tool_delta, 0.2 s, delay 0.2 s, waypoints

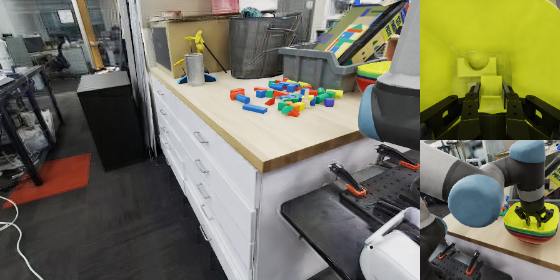R 672 223 799, -10 96 26, 92 0 38, 28. Camera 303, -3 47 88, 100 6 0

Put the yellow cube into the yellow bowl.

R499499502500500501477
